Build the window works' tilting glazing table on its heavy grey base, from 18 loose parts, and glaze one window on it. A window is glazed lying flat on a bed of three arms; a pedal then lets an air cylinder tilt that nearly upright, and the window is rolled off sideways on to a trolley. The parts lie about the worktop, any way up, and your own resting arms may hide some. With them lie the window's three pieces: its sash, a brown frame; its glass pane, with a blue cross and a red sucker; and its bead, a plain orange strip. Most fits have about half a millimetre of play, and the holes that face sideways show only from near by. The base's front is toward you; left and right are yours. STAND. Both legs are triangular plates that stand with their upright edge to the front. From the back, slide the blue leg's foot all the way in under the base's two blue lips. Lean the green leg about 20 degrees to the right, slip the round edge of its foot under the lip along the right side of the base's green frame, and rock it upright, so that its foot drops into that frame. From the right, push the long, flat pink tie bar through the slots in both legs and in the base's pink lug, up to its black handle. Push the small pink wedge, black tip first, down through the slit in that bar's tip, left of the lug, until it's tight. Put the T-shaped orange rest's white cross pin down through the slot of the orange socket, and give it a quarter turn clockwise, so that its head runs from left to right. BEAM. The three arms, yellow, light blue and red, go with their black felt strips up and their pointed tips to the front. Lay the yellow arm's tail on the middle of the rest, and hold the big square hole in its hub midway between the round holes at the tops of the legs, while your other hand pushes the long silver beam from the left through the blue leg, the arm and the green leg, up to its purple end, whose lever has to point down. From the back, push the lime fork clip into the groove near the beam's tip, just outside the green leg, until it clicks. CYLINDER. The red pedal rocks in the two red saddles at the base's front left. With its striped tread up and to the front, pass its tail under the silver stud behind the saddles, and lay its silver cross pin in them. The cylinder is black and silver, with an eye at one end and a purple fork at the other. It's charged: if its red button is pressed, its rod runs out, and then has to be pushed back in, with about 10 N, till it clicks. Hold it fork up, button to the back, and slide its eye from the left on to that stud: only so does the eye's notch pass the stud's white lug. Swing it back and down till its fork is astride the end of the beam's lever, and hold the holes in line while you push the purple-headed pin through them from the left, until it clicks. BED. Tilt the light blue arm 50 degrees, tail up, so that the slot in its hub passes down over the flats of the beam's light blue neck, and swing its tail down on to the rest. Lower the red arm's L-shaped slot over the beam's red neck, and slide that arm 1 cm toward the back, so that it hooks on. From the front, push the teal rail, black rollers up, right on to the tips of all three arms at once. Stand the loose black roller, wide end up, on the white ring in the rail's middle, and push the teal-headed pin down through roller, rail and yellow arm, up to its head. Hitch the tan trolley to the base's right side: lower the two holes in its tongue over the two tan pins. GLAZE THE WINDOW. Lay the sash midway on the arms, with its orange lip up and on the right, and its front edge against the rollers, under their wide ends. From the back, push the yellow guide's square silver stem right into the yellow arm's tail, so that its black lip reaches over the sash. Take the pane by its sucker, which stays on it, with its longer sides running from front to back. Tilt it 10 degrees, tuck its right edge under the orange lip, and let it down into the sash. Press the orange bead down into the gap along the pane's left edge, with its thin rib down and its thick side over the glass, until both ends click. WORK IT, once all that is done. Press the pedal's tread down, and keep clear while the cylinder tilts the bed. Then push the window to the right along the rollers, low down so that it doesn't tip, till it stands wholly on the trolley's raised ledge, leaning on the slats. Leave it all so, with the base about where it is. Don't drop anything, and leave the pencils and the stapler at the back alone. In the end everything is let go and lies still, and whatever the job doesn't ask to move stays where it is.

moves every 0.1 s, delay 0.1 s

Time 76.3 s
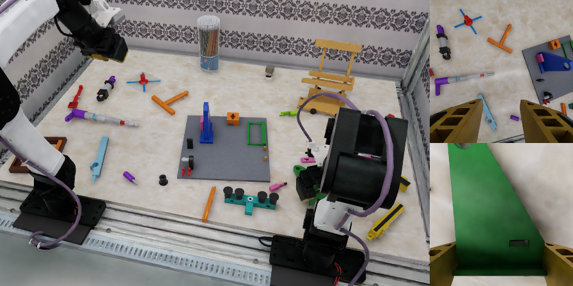C543 R560683398499599513598498521084 L433620458530587538591486460041

L535484517507499493500
L534484515506498492500
L537483513506498491500
L547481511506500490500
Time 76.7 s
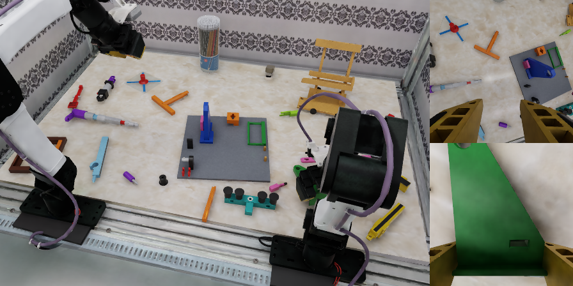C543 R560683398499599513598498521084 L444619459536586537589481459041

L537484512506500492500
L537484511505499491500
L539483508505499491500
L548482504505500490500
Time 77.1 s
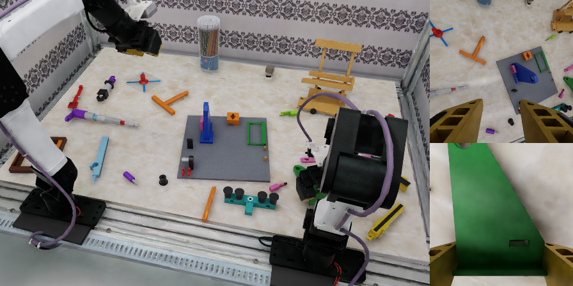C543 R560683398499599513598498521084 L454617459540584536587476458041

L538483506505500491500
L537484505504499491500
L539484503504499490500
L549483498503500489500
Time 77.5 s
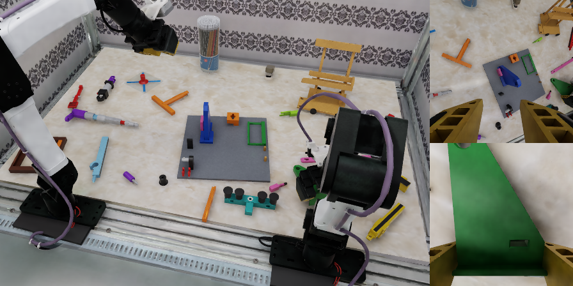C543 R560683398499599513598498521084 L466616456546582534585470457041

L539484501504500490500
L538484501503499490500
L539483498503500490500
L548482492503501489500
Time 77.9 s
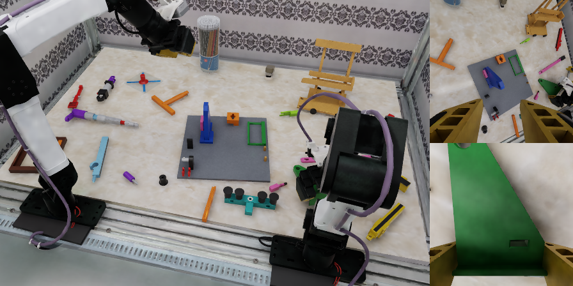C543 R560683398499599513598498521084 L476614453551580532583465456041

L538485496503501490500
L536486495503500491500
L538484493502500490500
L539484492503501490500
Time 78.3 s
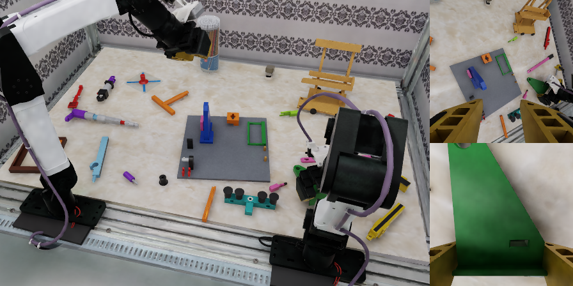C543 R560683398499599513598498521084 L486614447555578529580460455041

L540485489502502490500
L537485490502501490500
L536484491502501490500
L534485491502501491500
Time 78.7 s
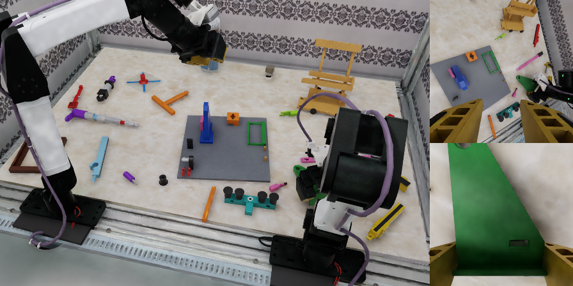C543 R560683398499599513598498521084 L495613441560576524576455453041

L529485495502500491500
L526486496503500492500
L523486498503500492500
L522486499503500492500
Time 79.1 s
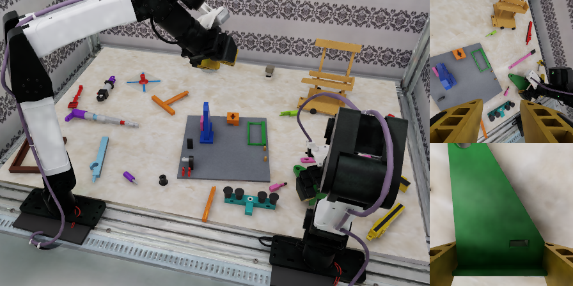C543 R560683398499599513598498521084 L500612437562575522574452453041

L518487502503499493500
L516487504504499493500
L514487505504499494500
L513487506505500494500
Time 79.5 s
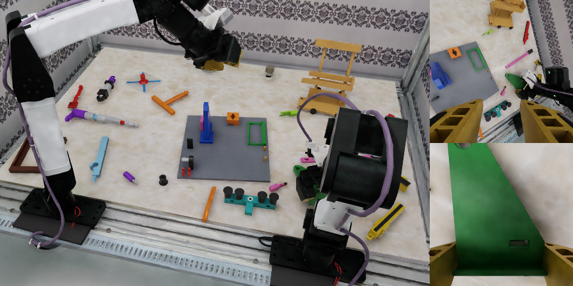C543 R560683398499599513598498521084 L501612436563575521574451454041

R499491500 L513488506505500494500
R499481500 L512489506505500495500
R500473501 L511490505504500495500
R500467502 L508492503503500496500
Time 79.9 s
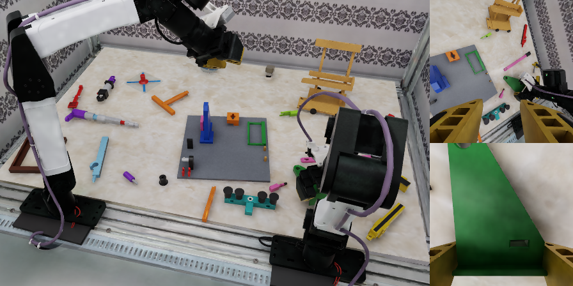C543 R560681398498599512598499521084 L504610437565572523573450453041

R498472507504500501490 L504496502
R495478509505501502490 L502498501
R490481519510503505490
R485479532516505507490
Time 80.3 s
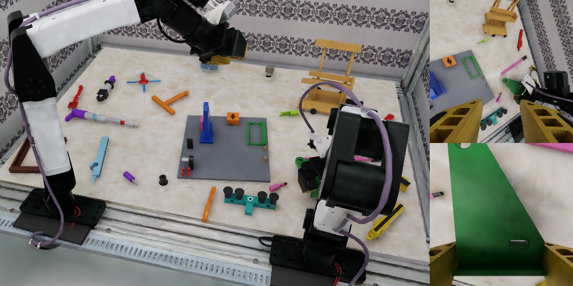C543 R560677400499599515598498520084 L505609438567570525571449452041

R480473544522506509490
R478468553526506511490
R483469549525505510490
R481465550525505511490
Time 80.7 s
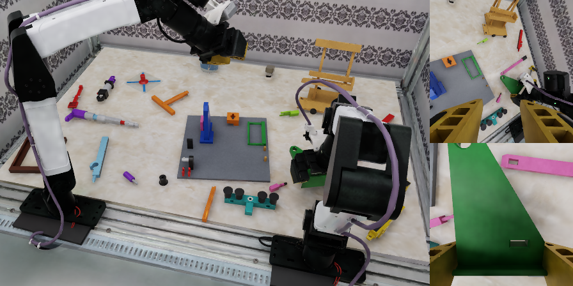C543 R555674407493596527599503514084 L505609438567570525571449452041

R478461551527504512490
R478461548525502512490
R476457548526501514490
R473453547526500515490
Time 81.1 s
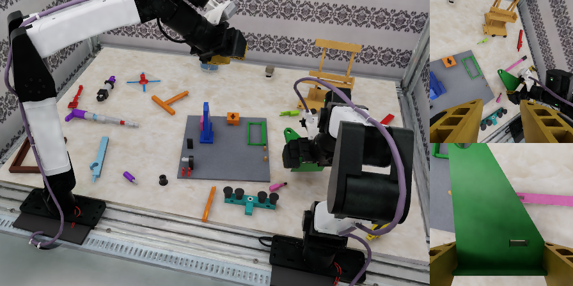C543 R549670416486590541599511510084 L505609438567570525571449452041

R473453545525499514490
R470448544526498515490
R468444543527498517490
R469443540526497516490
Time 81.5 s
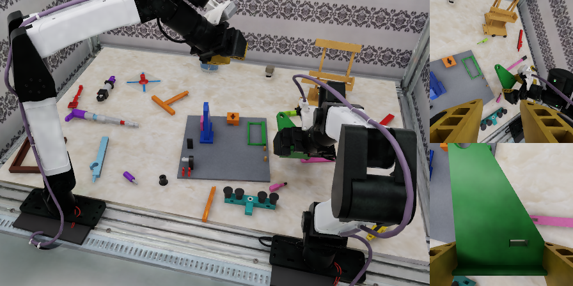C543 R542665423476582552597521511084 L505609438567570525571449452041

R467439537526496517490
R465437534525495518490
R468439530524495516490
R466435527524493517490
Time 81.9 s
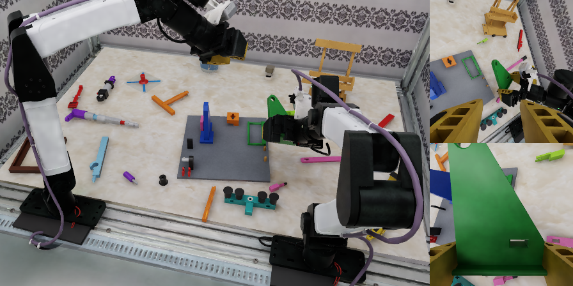C543 R533657429465571561593533515084 L505609438567570525571449452041

R464432525525492518490
R467436522523492516490
R467434519523491516490
R468435515522491516490
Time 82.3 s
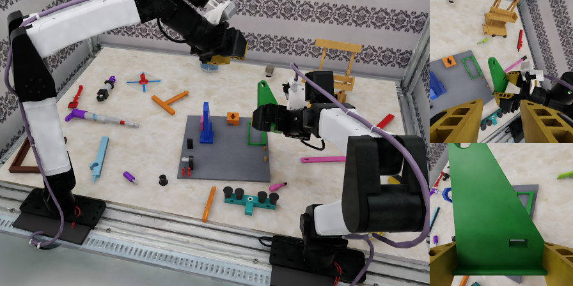C543 R525650432454560565587544522084 L505609438567570525571449452041

R473439513521492513490
R475440511520492512490
R477442509519492511490
R480446508518492510490
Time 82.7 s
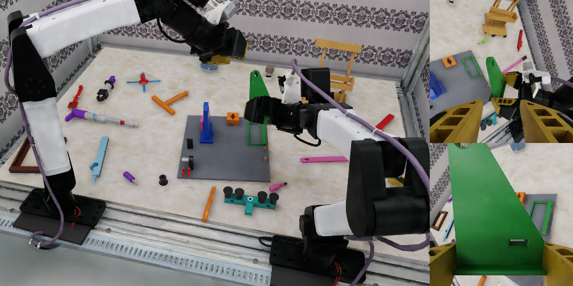C543 R519644432446552566582551527084 L505609438567570525571449452041

R481446508519492509490
R482446507519493508490
R483447506518493508490
R484448506518493507490
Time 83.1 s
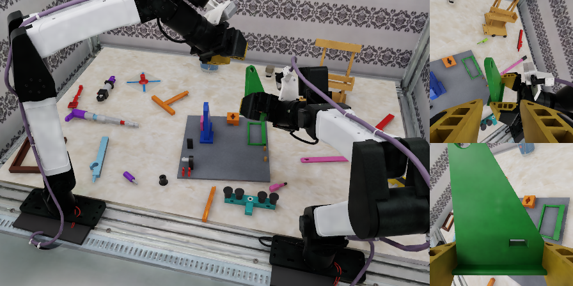C543 R516641432441547566578554531084 L505609438567570525571449452041

R485449506518494507490
R485450505518493507490
R486450505518493507490
R487450504518494507490
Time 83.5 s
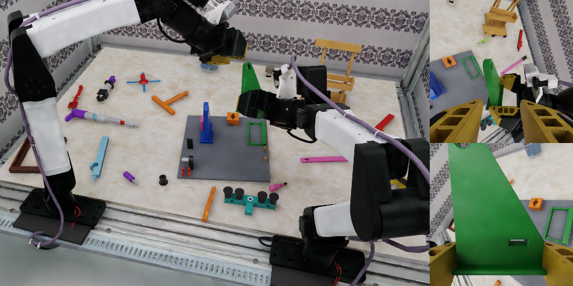C543 R514639432438544565575557533084 L505609438567570525571449452041

R488452504517494505490
R490455504516495504490
R491457504516495504490
R492457505516495504490
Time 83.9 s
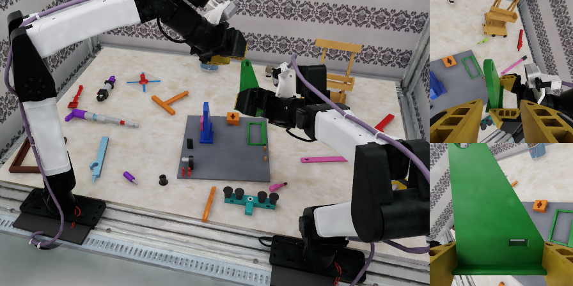C543 R513638432437542565574558534084 L505609438567570525571449452041

R492457505516495504490
R492457505516495503490
R494461505515496503490
R496472503511497502490
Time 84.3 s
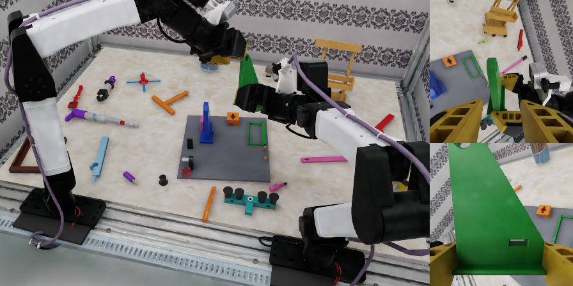C543 R512630433434535567572556541084 L505609438567570525571449452041

R498487502506498501490
R499497501
hold
R501502501
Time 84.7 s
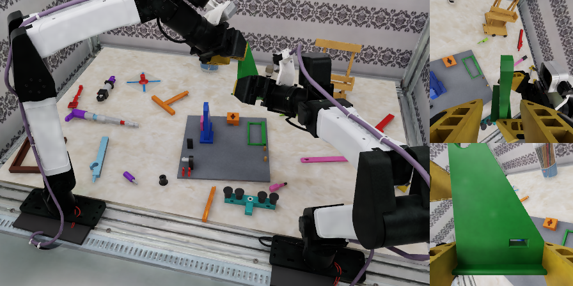C543 R511627433432530567570555546084 L505609438567570525571449452041

R501502501
R501502501
R501502501
R501502501
R501503501
R501503501
R501503501
R501503501 L505504501500500501500
R501502501 L511508502501500502500
L511508502
L513506504
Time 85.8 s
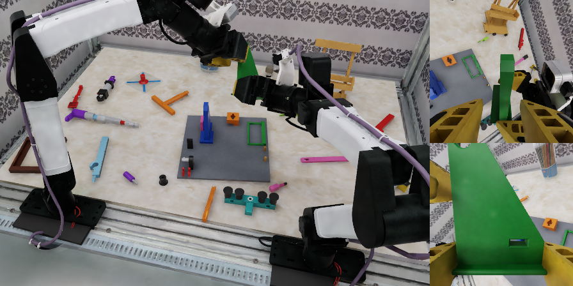C543 R511627433432530567570555546084 L507613437565572523572450452041

L511500506
L511496507503499498500
L511495507503499497500
L512494507504499496500
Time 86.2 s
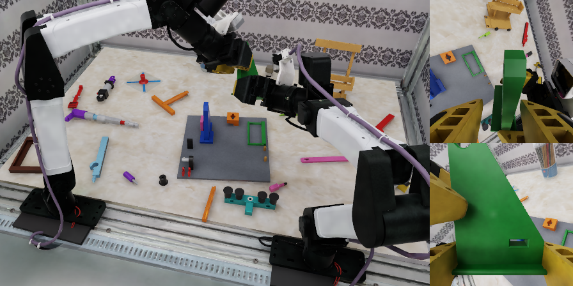C543 R511627433432530567570555546084 L508616438563574522574452453041

L512493507504499496500
L513494508504499496500
L514497508504499496500
L513495508504499496500
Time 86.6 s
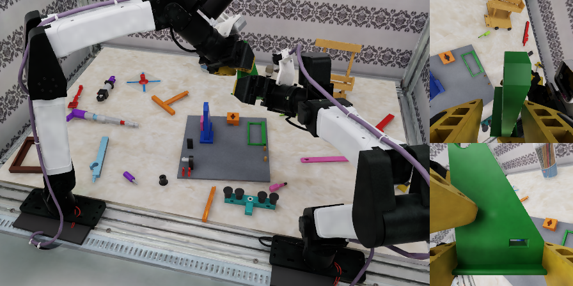C543 R511627433432530567570555546084 L509617438563575522574452453041

L511491507504499495500
L509490507504499496500
L508490506504499496500
L508491506504499496500
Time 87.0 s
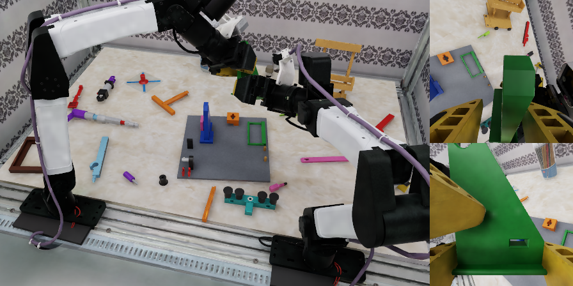C543 R511627433433530567570555546084 L510618438563575522574452453041

L508490506504499496500
L507491506503499496500
L505492504503499497500
L503494503
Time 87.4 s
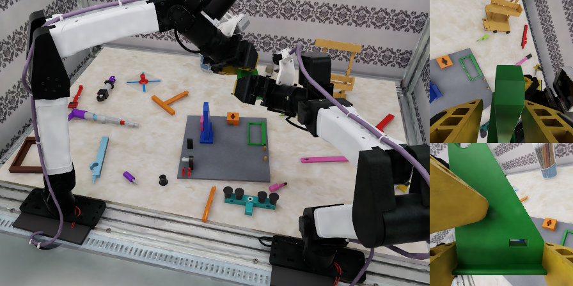C543 R511627433433530567570555546084 L512617439565572524573451452041

L501496501
L500497500
L500499500
hold
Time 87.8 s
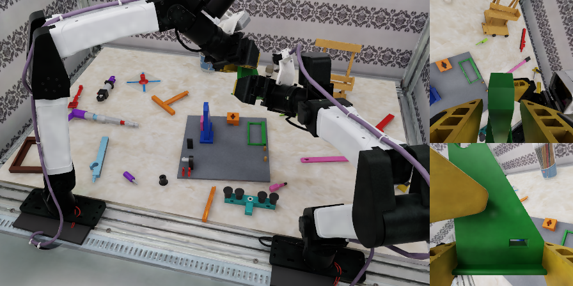C543 R511627433433530567570555546084 L512616440565571525572451452041

L500500499500500500460
L499501499499500500460
L499501499499500500482
L500500499499500500489
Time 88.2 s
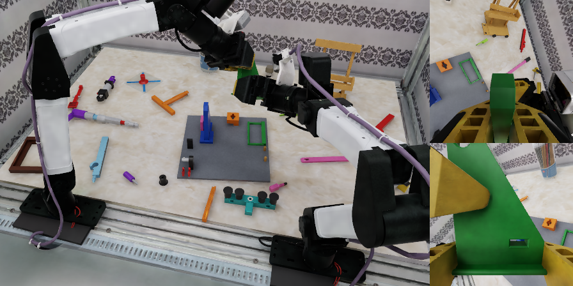C543 R511627433433531567570555545084 L512615440565571526573451452012

L500500499499500500489
L500500499499500500489
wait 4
R501501500500501500514
R502501501500501500510
R502501501500501500509
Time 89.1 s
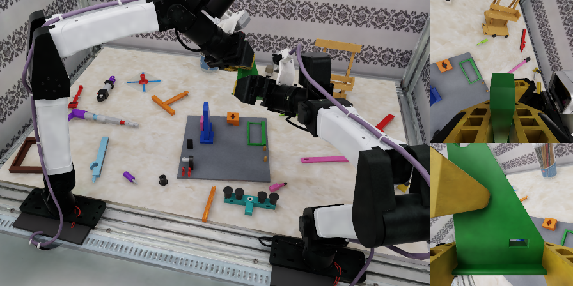C543 R511627433433531567570555545092 L512616440565571526573451452012

hold
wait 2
R506498495
R511496489
R515496482499499500500
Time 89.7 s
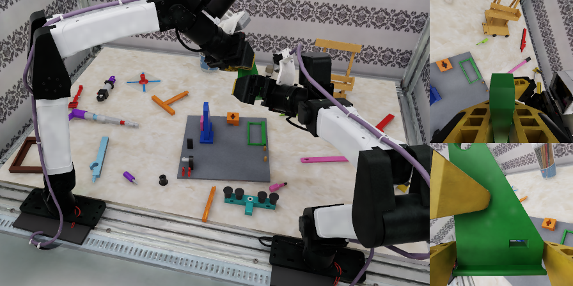C543 R512627434434531568571555545092 L512616440565572526573451452012

R513497473497496500500
R512501474496496499500
R510502477496496499500
R509504485495498498500 L494496507499498500490
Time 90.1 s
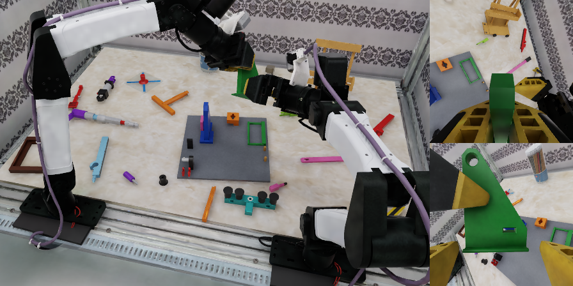C543 R519623429436530571573553544092 L512616440565572525573451452012

R509505491495500497500 L489492515497495501490
R516507498493504493500 L488495529500491503490
R524509502492508490500 L489503542504488506490
R520511502492507491500 L491512535503490508490
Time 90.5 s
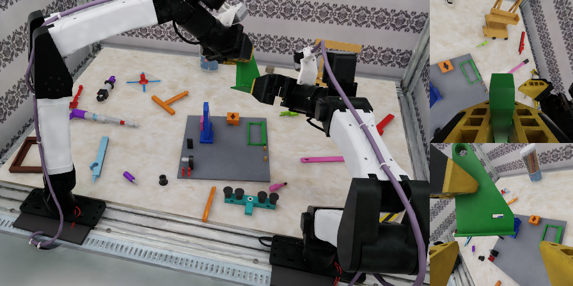C543 R524622429441534573577550540092 L511611444565571528574450455012

R526518499489509488500 L496524534510491512490
R533522497485511485500 L501527533516493513490
R542522494483513482500 L508525536523494514490
R544522490482512481500 L514523538528495513490
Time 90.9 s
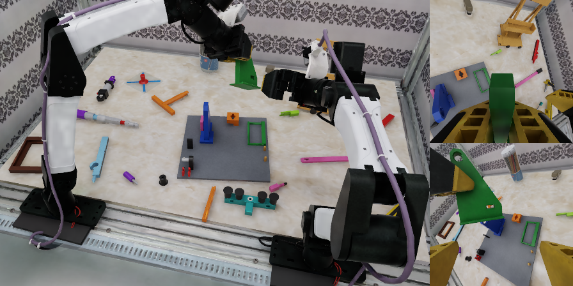C543 R534622431455546576587541527092 L511618453554575539582463457012

R543524483480511481500 L520522534530496513490
R542523479478510482500 L522522530531497513490
R540521474477508483500 L520524527530497513490
R539520471476507483500 L516527525530496514490
